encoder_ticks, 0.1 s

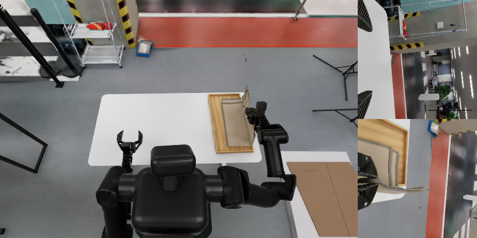R joints -1 -53 -15 -105 -52 49 -1, 564 -490 208, 84 -1 -54, 3 -100 7, 9. L joints 34 2 7 -126 -1 3 -2, 428 283 162, 99 6 -11, 5 -99 -9, 93. Camera -130 -25 1280, 49 0 -87, 1 -100 1
2042,1450,1882,854,1454,2604,2035,9,2435,2066,2126,620,2041,2079,2030,93

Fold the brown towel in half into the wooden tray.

2047,1474,1922,793,1477,2612,1964,0,2435,2066,2126,620,2041,2079,2030,93
